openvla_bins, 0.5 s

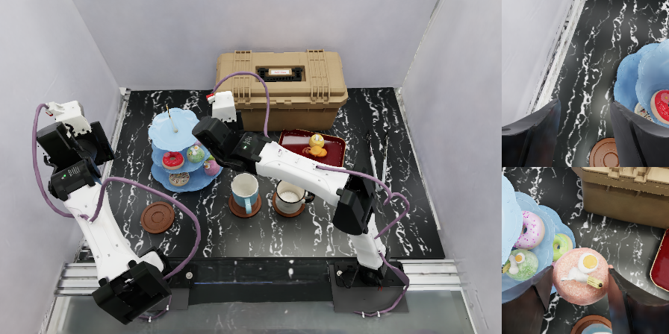R -73 -99 878, -12 -55 82, 98 -18 3, 52. L -409 -52 812, -26 -47 84, 95 -29 13, 49. Camera 947, -3 -51 -86

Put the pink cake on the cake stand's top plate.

85 140 118 130 102 85 139 128 128 128 128 128 128 141
